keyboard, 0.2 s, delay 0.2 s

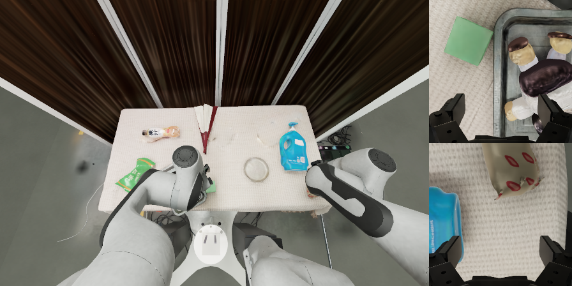R 441 723 119, 1 100 0, -6 0 -100, 76. L -80 740 130, -1 100 -1, -86 -1 -50, 72. Camera 861, 1 92 38, 100 -1 0

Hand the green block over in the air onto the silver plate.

L> d9 f1 s4 q8
